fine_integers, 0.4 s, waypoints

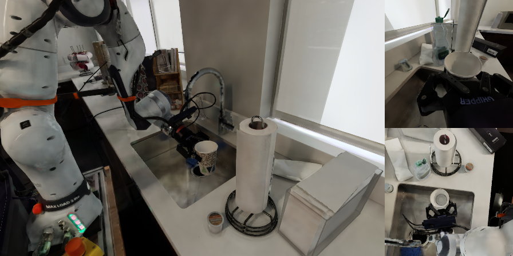R 472 -38 112, 38 -84 -38, -91 -41 1, 80. Camera 197 -554 564, 35 80 -49, 89 -44 -9
47187,-3823,11183,18502,-11888,12334,7963

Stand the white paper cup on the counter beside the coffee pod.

42343,-12816,10871,18481,-11927,12354,8047
